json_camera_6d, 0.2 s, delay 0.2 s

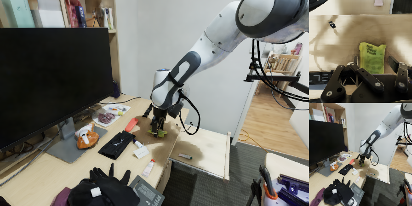R 22 160 857, -5 90 43, -40 38 -83, 77. Camera 550, 5 -88 -46
{"arm": {"position": [0.022, 0.160, 0.857], "rotation": [0.915, 0.215, -0.341, -0.400, 0.378, -0.835], "gripper": 0.077}}

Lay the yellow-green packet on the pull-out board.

{"arm": {"position": [0.018, 0.163, 0.862], "rotation": [0.919, 0.222, -0.326, -0.391, 0.410, -0.824], "gripper": 0.077}}
